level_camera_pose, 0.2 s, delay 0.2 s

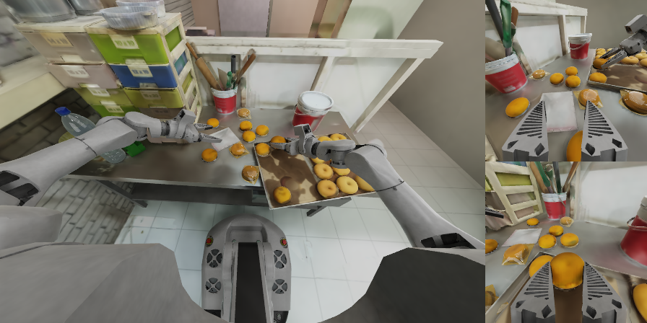R 199 539 528, -39 58 72, 89 2 46, 78. L -147 499 549, 67 56 49, 53 10 -84, 99. Base. Head 0 54. Camera 613, 0 81 59, 100 0 0
R550635382461558572589502546078 L463625387567556549553510416099 B500500500 E500500

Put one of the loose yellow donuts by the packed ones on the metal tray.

R559644383464559572589500545077 L463625387567556549553510416100 E500499
